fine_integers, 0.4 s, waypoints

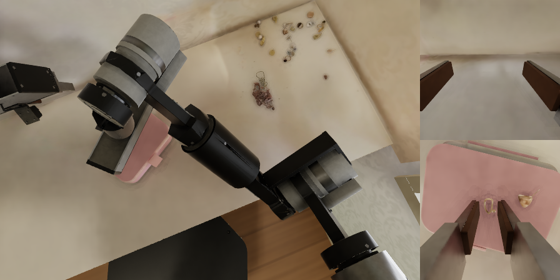R 379 46 75, 5 24 -97, 93 -37 -4, 18. L 467 203 121, 35 -5 -94, -29 94 -16, 74. Camera 281 -143 620, 18 3 -98, 2 -100 -3
37921,4589,7460,-24541,-16556,-2572,1797,46726,20265,12097,-4489,27570,-1518,7351

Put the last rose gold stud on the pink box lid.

37964,4602,8816,-24536,-16525,-2549,2188,46728,20261,12113,-4494,27566,-1515,7394
